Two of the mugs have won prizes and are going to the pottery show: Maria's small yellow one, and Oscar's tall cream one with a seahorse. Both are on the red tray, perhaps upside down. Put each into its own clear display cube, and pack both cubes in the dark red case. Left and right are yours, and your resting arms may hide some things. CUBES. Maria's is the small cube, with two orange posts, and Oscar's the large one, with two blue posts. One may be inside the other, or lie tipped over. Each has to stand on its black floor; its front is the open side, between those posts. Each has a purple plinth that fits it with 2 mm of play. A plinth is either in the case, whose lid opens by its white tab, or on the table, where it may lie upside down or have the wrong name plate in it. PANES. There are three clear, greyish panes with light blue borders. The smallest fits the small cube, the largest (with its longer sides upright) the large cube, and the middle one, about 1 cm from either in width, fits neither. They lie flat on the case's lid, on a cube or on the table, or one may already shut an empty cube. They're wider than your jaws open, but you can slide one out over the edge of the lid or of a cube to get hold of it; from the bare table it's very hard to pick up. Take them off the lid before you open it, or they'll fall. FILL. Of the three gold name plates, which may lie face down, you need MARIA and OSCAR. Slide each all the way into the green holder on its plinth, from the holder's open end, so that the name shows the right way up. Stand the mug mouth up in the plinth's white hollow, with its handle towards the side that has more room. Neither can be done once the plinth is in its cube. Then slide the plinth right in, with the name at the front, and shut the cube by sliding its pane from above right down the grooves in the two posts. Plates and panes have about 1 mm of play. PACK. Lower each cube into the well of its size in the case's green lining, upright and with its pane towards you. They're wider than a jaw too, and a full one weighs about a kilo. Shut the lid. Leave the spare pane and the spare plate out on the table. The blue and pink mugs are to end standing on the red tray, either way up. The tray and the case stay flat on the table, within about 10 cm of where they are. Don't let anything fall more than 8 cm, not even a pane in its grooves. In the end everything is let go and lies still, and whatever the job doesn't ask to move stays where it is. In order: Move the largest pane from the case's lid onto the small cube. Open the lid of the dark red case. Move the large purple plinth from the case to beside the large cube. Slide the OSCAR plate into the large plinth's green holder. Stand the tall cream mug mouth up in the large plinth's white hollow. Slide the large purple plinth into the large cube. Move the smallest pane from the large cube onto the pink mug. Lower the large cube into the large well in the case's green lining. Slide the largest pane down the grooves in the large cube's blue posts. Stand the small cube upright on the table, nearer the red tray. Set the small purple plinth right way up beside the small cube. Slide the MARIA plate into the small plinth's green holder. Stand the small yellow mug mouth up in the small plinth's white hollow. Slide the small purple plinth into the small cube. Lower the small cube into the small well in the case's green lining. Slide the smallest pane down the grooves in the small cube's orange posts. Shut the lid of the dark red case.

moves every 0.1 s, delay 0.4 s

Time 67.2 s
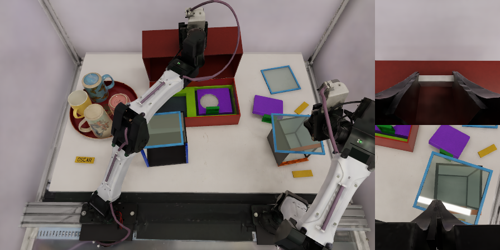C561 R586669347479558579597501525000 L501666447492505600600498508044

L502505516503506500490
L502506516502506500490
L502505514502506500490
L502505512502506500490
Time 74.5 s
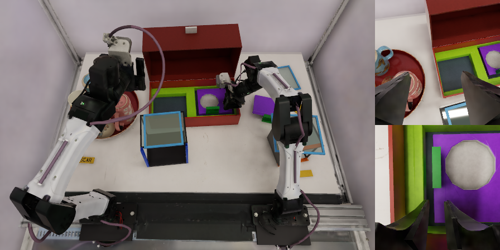C561 R535726401426567497497501600022 L451658388513535593599499487070

R496496494497500503500 L473532440484514501500
R496496494497500503500 L476525444486513500500
R497496494497500503500 L482523454488513499500
R497497494497500502500 L486519462490512498500
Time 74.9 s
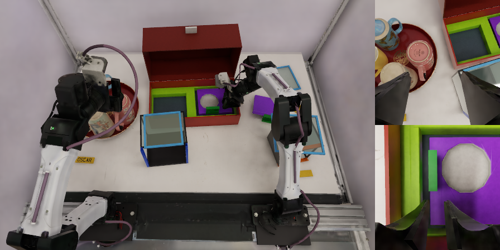C561 R535726402426567498496499600022 L436662371515545588599500483070

R498498495 L490510476494511500500
R499498496 L491505486497509501500
R501499497 L499501493500508500500
R501499498 L503503497500507499500
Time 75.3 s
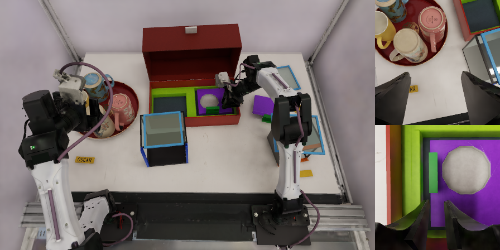C561 R534725402424565498496499600022 L422667357515555582598499483070

L508504497500506498500
L509503497499505497500
L508503497499504497500
L508503496499503497500
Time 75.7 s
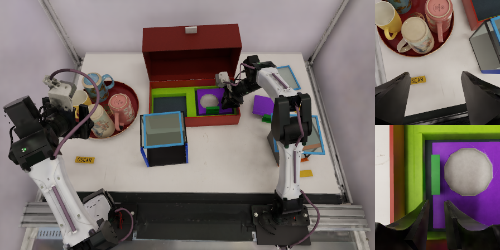C561 R533725401424565497497501600022 L416668353516557581598502480070

L507503497499503497500
L505502498
L503502499
L501502499
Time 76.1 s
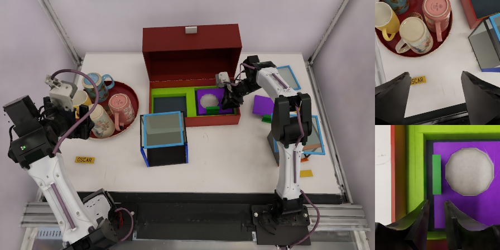C561 R534725401424565496497502600022 L417668353518557580597501477070

hold
hold
L499501500
hold
